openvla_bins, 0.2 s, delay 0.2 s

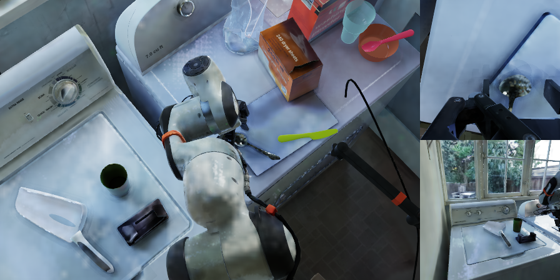R 85 -5 1358, 34 48 81, 45 -84 31, 63. Camera 1295, 0 -34 -94

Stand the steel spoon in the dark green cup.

128 128 127 129 128 130 57
